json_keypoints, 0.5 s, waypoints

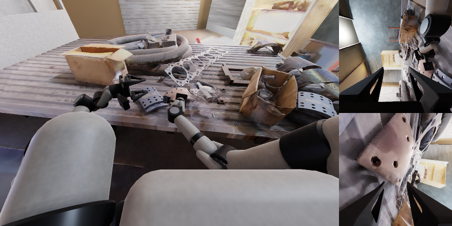R 667 -29 42, 83 -24 -50, 48 -14 87, 49. L 498 169 258, 31 -95 1, 0 -1 -100, 59. Base. Camera 65 61 536, 70 0 -72, 0 -100 0
{"right": {"points": [567.5, 0.2, 101.5, 651.0, -24.0, 11.7, 684.0, -33.8, 71.9]}, "left": {"points": [461.6, 283.4, 256.9, 498.3, 168.9, 218.3, 498.3, 169.4, 296.9]}, "base": [0.0, 0.0, 0.000]}

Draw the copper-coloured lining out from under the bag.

{"right": {"points": [584.3, -6.1, 95.7, 664.9, -29.5, 3.1, 699.8, -40.2, 62.3]}, "left": {"points": [460.7, 282.6, 256.7, 497.2, 168.3, 217.3, 497.5, 168.4, 296.1]}, "base": [-0.2, 0.0, 0.001]}
